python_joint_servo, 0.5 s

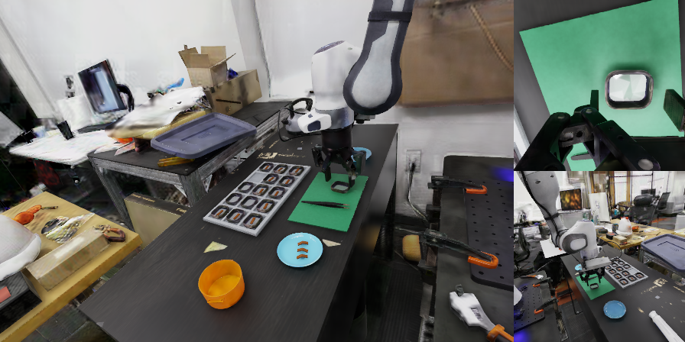R joints -35 20 18 -147 -27 166 -71, 425 -85 34, 0 0 -100, -98 20 0, 65. Camera 225 530 450, 54 -70 -47, -84 -50 -22
arm.servo_j([-0.603, 0.354, 0.311, -2.571, -0.467, 2.895, -1.242])
arm.gripper.move(0.065)

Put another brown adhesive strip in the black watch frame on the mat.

arm.servo_j([-0.519, 0.265, 0.534, -2.593, -0.418, 2.792, -1.278])
arm.gripper.move(0.039)
